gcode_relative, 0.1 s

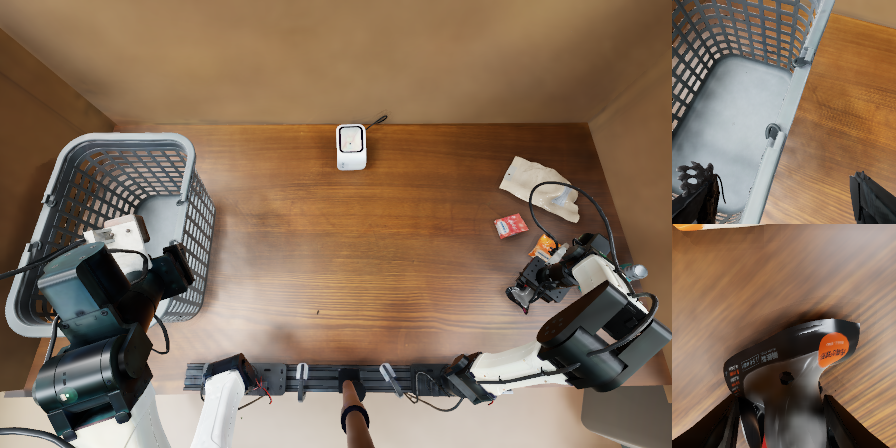R 231 -485 20, 5 -4 -100, -69 -72 0, 43. L 210 327 365, 68 25 -69, 34 -94 0, 72. Camera 68 27 885, 36 1 -93, 0 -100 0

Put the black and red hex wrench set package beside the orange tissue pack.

T1 G91 G1 X2.0 Y1.6 Z1.0 A0.3 B-0.7 C0.1 S30.7
T2 G91 G1 X0.0 Y0.0 Z0.0 A0.0 B0.0 C0.0 S72.2
